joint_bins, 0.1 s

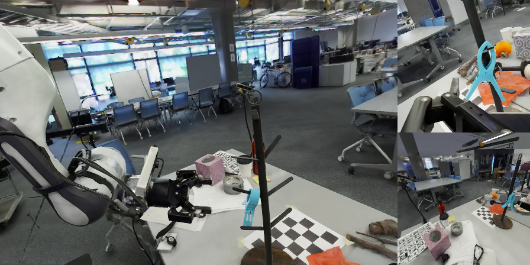R joints 0 5 14 -153 -124 112 -2, 545 -45 290, 79 -59 -16, -61 -73 -30, 85. Camera 319 -423 609, 47 82 -31, 83 -54 -16

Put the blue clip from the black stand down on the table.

128 137 126 135 126 118 130 219
